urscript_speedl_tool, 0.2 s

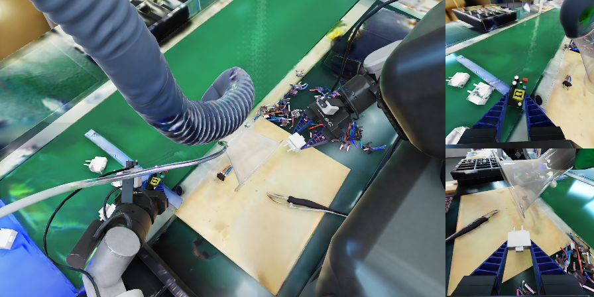R 215 784 499, -76 50 -41, -48 -1 88, 44. L -183 780 366, 10 50 86, 99 -7 -7, 37. Camera 844, 0 86 52, 100 0 0

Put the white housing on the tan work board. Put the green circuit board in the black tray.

speedl(in_tool([0.022, -0.136, 0.030, -0.27, 0.00, 0.15]), a=5) # right
rq_move(255) # right
speedl(in_tool([-0.026, -0.074, -0.116, 0.31, 0.02, -0.13]), a=5) # left
rq_move(255) # left
